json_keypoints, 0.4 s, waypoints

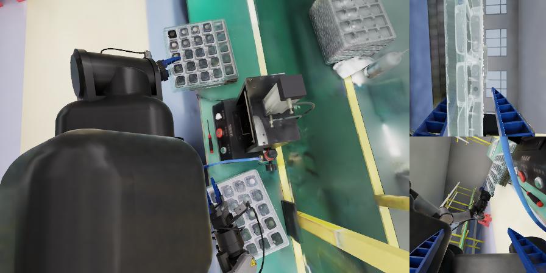R 148 -28 180, -23 97 0, 33 7 -94, 102. L 85 528 83, 92 40 -4, 4 1 100, 52. Camera 142 3 923, 2 19 -98, 99 -12 0
{"right": {"points": [175.5, -145.4, 179.9, 128.2, -33.1, 237.1, 168.8, -23.9, 122.2]}, "left": {"points": [-25.1, 480.7, 87.9, 86.4, 528.4, 119.0, 83.5, 527.8, 46.9]}}

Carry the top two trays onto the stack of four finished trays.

{"right": {"points": [174.0, -138.7, 187.8, 126.8, -26.3, 244.9, 167.3, -17.3, 129.9]}, "left": {"points": [-24.9, 480.6, 88.4, 85.6, 528.1, 94.1, 84.9, 528.0, 74.1]}}
